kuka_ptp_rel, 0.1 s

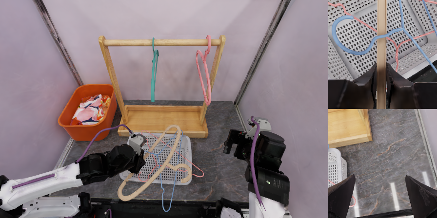R joints -20 41 66 -55 -10 -1, 208 -342 298, 86 -11 -49, -16 -98 -7, 85. L joints -63 61 50 -29 -20 -26, 179 55 181, 61 -48 -63, -52 -84 14, 13. Camera -116 -66 849, 68 4 -73, 4 -100 -2

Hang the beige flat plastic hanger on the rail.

L: PTP_REL {A1 -0.03, A2 -0.02, A3 -0.09, A4 0.12, A5 0.00, A6 -0.04}
L: GRIP(0.0)
